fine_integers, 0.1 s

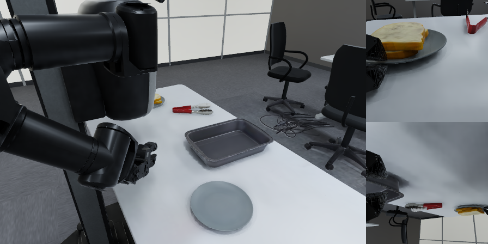R 54 -119 138, 59 69 -42, 27 31 91, 20. L 167 579 18, 85 -10 -51, -51 5 -86, 4. Camera -149 -746 624, 39 78 -49, 89 -45 0
5375,-11930,13761,8215,22233,14300,1976,16744,57944,1772,-15199,16957,-9763,433

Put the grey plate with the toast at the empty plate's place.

5539,-11965,13789,8211,22170,14285,1978,17123,58193,3541,-14620,16273,-10234,0
